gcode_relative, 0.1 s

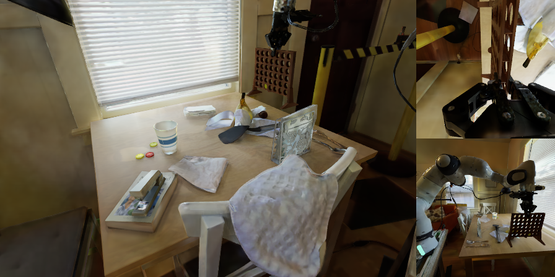R 724 -260 287, 16 -6 -99, 34 94 -1, 15. Camera 167 734 441, 64 -61 -47, -71 -70 -6

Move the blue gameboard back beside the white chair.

G91 G1 X0.5 Y0.4 Z13.8 A0.0 B0.0 C0.0 S0.0
